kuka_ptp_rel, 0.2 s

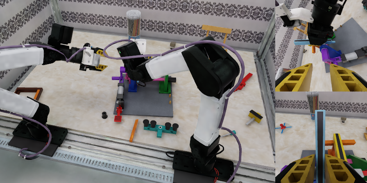R joints 56 95 54 6 42 24, 331 -5 160, 89 15 -42, 16 -99 -1, 14. L joints -15 58 34 -8 43 74, 252 110 198, 41 -82 -40, -70 0 -71, 29. Camera -433 -181 755, 69 17 -70, 23 -97 -1

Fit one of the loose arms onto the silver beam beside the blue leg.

R: PTP_REL {A1 0.00, A2 0.53, A3 -0.81, A4 1.41, A5 0.02, A6 -0.18}
R: GRIP(0.0)
L: GRIP(28.9)
